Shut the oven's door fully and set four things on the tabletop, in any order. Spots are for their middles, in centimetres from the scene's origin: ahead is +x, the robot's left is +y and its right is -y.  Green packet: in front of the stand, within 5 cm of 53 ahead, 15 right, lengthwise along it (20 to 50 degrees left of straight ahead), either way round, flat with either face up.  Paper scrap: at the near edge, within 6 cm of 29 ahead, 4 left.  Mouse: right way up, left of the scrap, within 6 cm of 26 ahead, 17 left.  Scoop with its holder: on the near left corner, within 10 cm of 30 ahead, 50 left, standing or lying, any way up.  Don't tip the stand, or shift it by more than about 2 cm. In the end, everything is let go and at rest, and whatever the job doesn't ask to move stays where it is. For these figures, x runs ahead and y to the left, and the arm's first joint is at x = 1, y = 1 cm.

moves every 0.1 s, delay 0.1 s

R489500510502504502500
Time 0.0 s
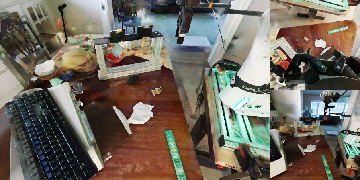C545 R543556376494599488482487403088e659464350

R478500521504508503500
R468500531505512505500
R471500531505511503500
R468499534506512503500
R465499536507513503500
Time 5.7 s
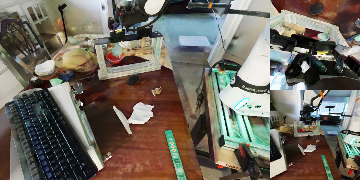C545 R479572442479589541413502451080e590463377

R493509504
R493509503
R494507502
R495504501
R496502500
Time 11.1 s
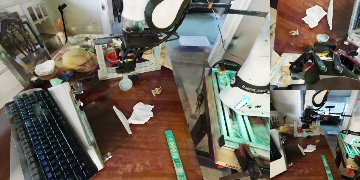C545 R493591384488599502407490465052e596459365

R516506460487500495490
R516508457485501495490
R518511450483502494490
R514508460486501495490
R513509458485500495490
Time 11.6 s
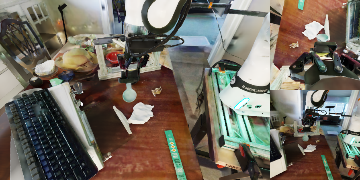C545 R498595371492599488405488470052e595459364

R513510456484501495490
R514512450482501494490
R511509459485500495490
R511509457485500495490
R511510454483501496490
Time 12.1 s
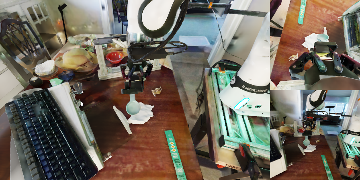C545 R502600359496596473404489475052e593460364

R513511448481502495490
R510508457485501496490
R511508456484500496490
R511508453483501496490
R512510447480502496490
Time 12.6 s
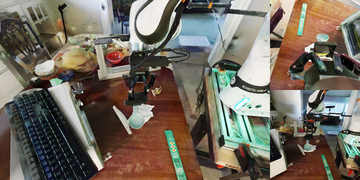C545 R506605346498591458402489481052e588462364

R509507457484501497490
R509507456484501497490
R509507453482501497490
R510508447480502497490
R507505457483501498490
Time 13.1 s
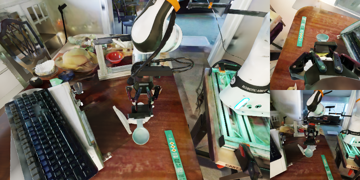C545 R510611332500583444401491487052e583465365

R506506456483502498490
R506505454481503497490
R506506448479503497490
R502503457482502498490
R500504456482503498490
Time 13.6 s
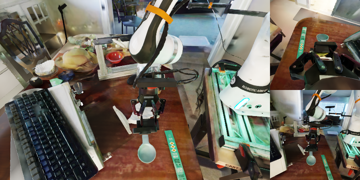C545 R516617318502573432401494491052e576469367

R499503453480504498490
R500504448478505498490
R497501457481504499490
R497503457481504499490
R497504454480505499490
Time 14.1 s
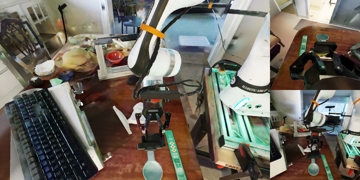C545 R519621307503563422400497495052e569476370

R498505448478506499490
R498512448478506499490
R497517450479506499490
R494518456481506499490
R490519466484505500490
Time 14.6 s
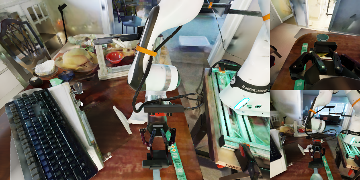C545 R524628293502549413400501498052e559487374

R486518475488505501490
R484514482491504502490
R483511487492504503490
R484505489494504503490
R485503489494503503490
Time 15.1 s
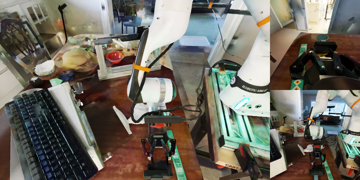C545 R524637288501542409400502500052e552499377

R486501489495503503490
R487501489495503502490
R488502490495503502490
R488502490495503502490
R489502490496502502490
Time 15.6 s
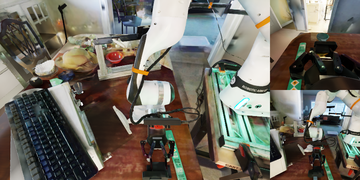C545 R523640288500541409400502501052e550503378

R489501490496502503490
R489499490496502503490
R489497490496502503490
R489497491496502502490
R489497491496502502490
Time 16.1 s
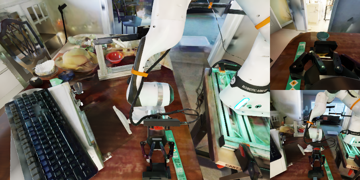C545 R523641287500540408400502501052e549505378

R489497491496502502490
R490497492497502502490
R493497494498502502490
R496497497
R499498499499500500532
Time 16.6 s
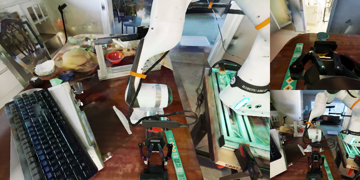C545 R520641285497538407400500503052e549506377

R501498501499500500532
R501498501500500500532
R502499501500500500524
R502499501500500500515
R502499501500500499506
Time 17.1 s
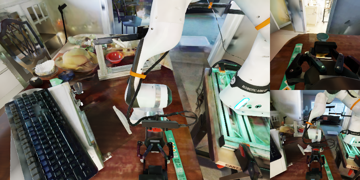C545 R520641285497537407400500503084e549506377

R502499501
R502499501
R502499501
R502499501
R502499501
R501499501
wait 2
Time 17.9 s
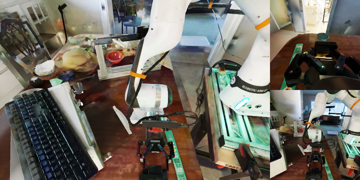C545 R520641285497537407400500503084e549506377

hold
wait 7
R501493514
R501488528
R500482541
R499484537
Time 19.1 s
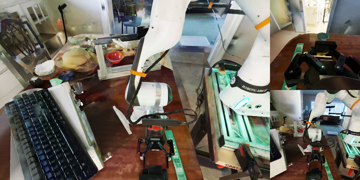C545 R521640288498537407400501503084e550505379

R499483540502501500500
R500483541503500500500
R501482544504500499500
R500485533503500500500
R498486536505502499500
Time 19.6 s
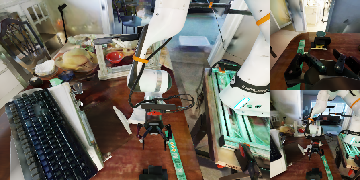C545 R520635305496539408400501505084e555497384

R496488538508502498500
R495490543510503497500
R492490547512504496500
R490492550514505496500
R490494549516506495500
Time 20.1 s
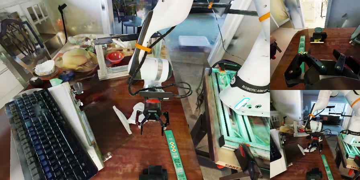C545 R518632319494547412401506509084e561489384

R489496550518506495500
R489497550519506495500
R489498549519506495500
R489498549519506495500
R489499549519506495500
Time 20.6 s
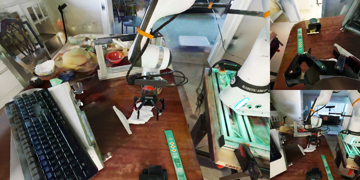C545 R514631338491563423403511520084e566481381

R488499547519506495500
R487499547519506495500
R487498548519506495500
R487498547519506495500
R485498548519507495500
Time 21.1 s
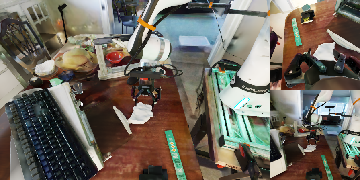C545 R512631354492577436405514529084e570477378

R484498548519507496500
R483498547518506496500
R481498548518506496500
R479498549518506496500
R479499548518506496500
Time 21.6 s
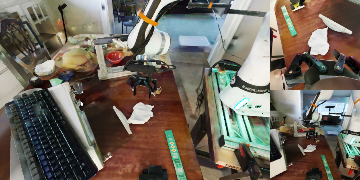C545 R509630374495590456410515541084e571475375

R478499548518506496500
R478499548518506496500
R478499547518506497500
R477500548518506497500
R477501549518506497500
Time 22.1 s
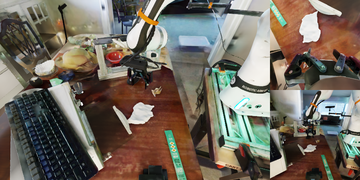C545 R506629391499597475416513552084e570475372

R476503549517506496500
R475505550518506496500
R475507550518505496500
R476507547517504496500
R478507535513502497500
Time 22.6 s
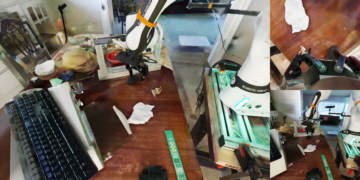C545 R503627409505600494422507562084e567477368

R479507531511502497500
R480506527510501497500
R482505525509501497500
R483504521508500497500
R485503517507500497500
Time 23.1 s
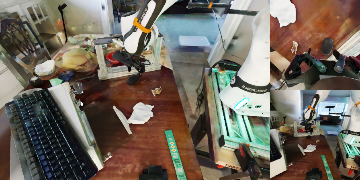C545 R500628419508600505426503567084e563481366

R485503514506499497500
R486502513505499498500
R486502512504498498500
R487502512504498498500
R487502511504498498500
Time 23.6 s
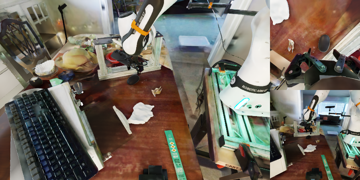C545 R499628423510599510427501568084e561483365

R488502507504498498500
R488502504503498498500
R489503502502497498500
R489502501502497499500
R489502501501497499500
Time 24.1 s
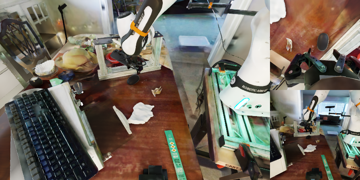C545 R499628425511599511428500569084e560484364

R490502501501497499500
R491502501501497499500
R493502501
R497502501
hold
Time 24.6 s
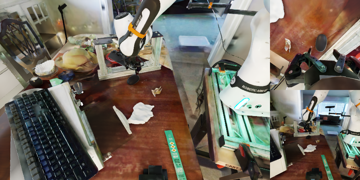C545 R496629425512598513426500568084e558486364

hold
R501498501
R501498500
R501498499
R501498498
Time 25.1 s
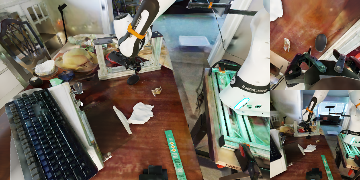C545 R496629426512598513426500567084e558487364

R501499498
R501499498
R501499498
R501499498
R502513501
R502526503
R503537505499501500500
R501535506
R496535508
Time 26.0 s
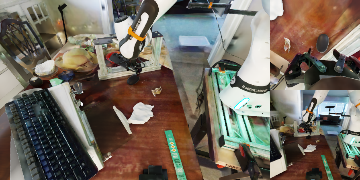C545 R498633425514598512426503567084e557488364

R493532508501501503500
R491529507501501504500
R491527507501501504500
R491524507501501504500
R491521507501501504500
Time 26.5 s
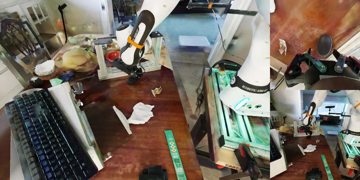C545 R499641426515598512426503567084e553494366

R491520507501501503500
R492519506500501503500
R492519506500501503500
R492518505500501504500
R492515505501501504500
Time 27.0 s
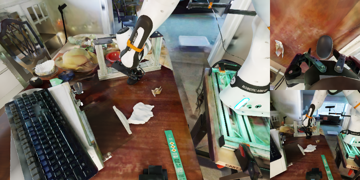C545 R499646427515598512427503568084e551497367

R492512504501501504500
R492510504501501503500
R492509503500501503500
R492509503500501503500
R494508503
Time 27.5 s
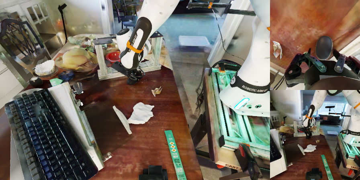C545 R498647428514598512427502568084e551498368

R497507503
R499504502
hold
hold
R499498499
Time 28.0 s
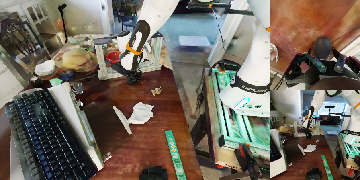C545 R497649429512598512427501568084e550500368

R500498499
R501498499
R501498499
R502498499
R502498499
R502498499
R502498499
R502498499500500500460
R502498499500500500460
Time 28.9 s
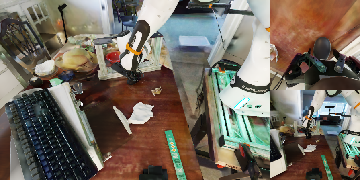C545 R497649429512598513427500568081e550500368

R502498499500500500460
R502498499500500500460
R502498499500500500460
R501498499500500500460
R501498499500500500460
